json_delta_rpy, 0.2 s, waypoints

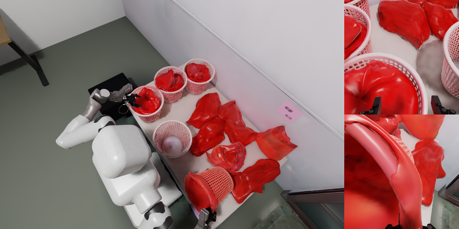R 268 -414 327, 89 13 -43, 29 -89 34, 9. L 259 445 525, 75 -30 -60, -39 -92 -3, 70. Camera 77 -215 1576, 26 37 -89, 81 -58 0

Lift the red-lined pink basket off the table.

{"right": {"position": {"x": -6.6, "y": -0.5, "z": 13.7}, "rotation": {"roll": 0.0, "pitch": -0.3, "yaw": -0.2}, "grip": 0.00}}
